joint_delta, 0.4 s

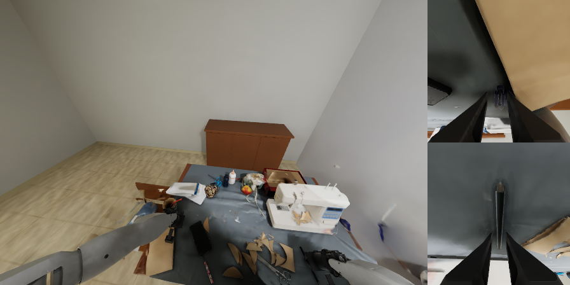R joints 8 -71 42 98 97 27 21, 341 -456 15, 25 1 -97, -5 100 0, 25. L joints 33 51 -73 -86 -88 -35 33, 514 274 14, 26 -4 -96, 14 99 0, 35. Torso joints -46. Base. Camera 152 57 882, 83 -1 -55, 0 -100 1

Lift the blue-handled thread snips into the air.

R503479490529469499504501 L500500500500500501500476 B500500500
